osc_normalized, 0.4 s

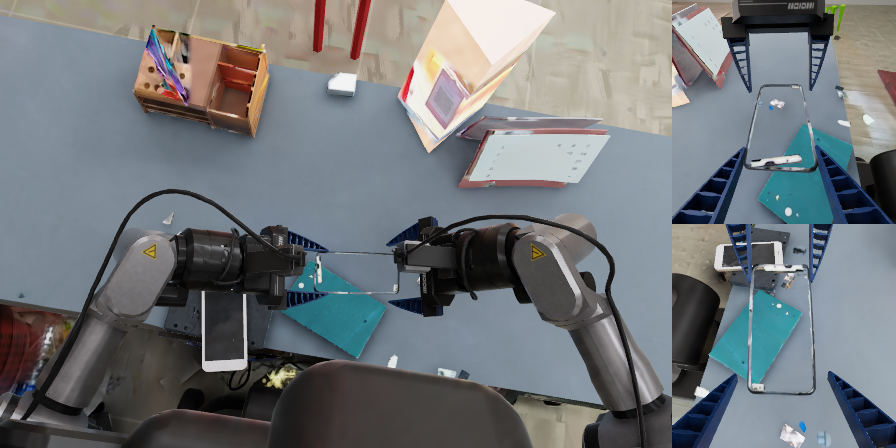R 300 -100 132, -11 60 -79, 98 17 0, 91. L 279 23 141, 14 -88 -45, -99 -16 0, 66. Camera 149 36 1037, 23 -3 -97, 16 -99 7

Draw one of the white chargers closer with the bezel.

[0.000, 0.002, -0.001, 0.011, -0.001, -0.009, -0.82, 0.123, 0.208, 0.013, 0.037, 0.028, 0.117, 0.02]
